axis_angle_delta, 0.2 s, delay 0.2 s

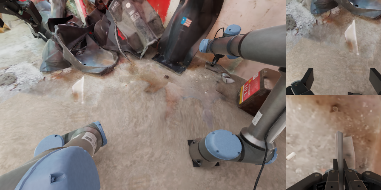R 621 -596 70, 13 -14 -98, 80 -58 18, 7. L 324 388 513, 25 27 -93, 10 -96 -25, 87. Camera -110 6 749, 56 -5 -83, -4 -100 3

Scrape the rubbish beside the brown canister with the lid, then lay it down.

right position: 0.0 -0.3 0.2; rotation: -0.71 -0.65 0.28 1.1; gripper: 0.0
left rotation: 0.39 -0.85 0.34 0.1; gripper: 8.8
